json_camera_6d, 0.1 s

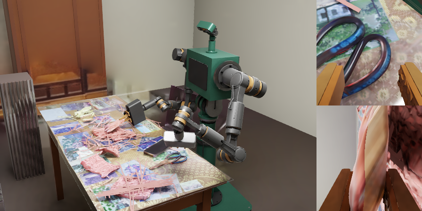R -220 90 1973, -78 45 -43, 22 85 49, 12. L 111 200 1589, 11 41 91, 99 5 -15, 27. Camera 832, 0 -94 -34
{"right": {"position": [-0.220, 0.090, 1.973], "rotation": [-0.582, -0.284, 0.762, 0.223, 0.845, 0.485], "gripper": 0.012}, "left": {"position": [0.111, 0.200, 1.589], "rotation": [0.110, -0.911, 0.399, 0.987, 0.054, -0.149], "gripper": 0.027}}

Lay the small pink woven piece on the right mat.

{"right": {"position": [-0.220, 0.091, 1.974], "rotation": [-0.579, -0.286, 0.764, 0.224, 0.845, 0.486], "gripper": 0.006}, "left": {"position": [0.111, 0.199, 1.589], "rotation": [0.110, -0.911, 0.398, 0.987, 0.053, -0.150], "gripper": 0.027}}
